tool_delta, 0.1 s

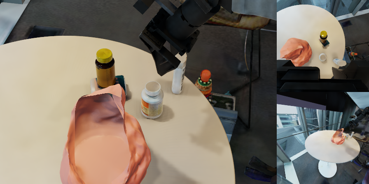R 69 621 651, -49 84 24, 44 1 90, 71. Camera 818, 0 74 67, 100 0 0

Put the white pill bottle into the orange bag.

R501500514500500500499
